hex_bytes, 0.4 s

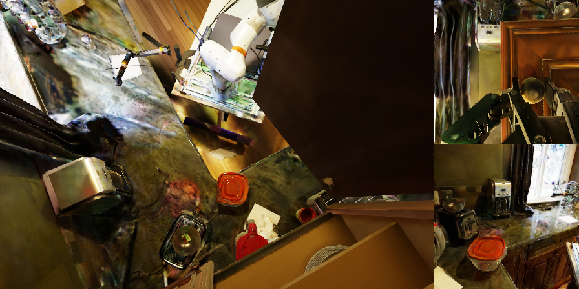R 181 801 376, -78 40 -48, 52 0 -85, 31. Camera 1396, 0 97 23, 100 0 0

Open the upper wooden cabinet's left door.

8B882064E90980186DFF2
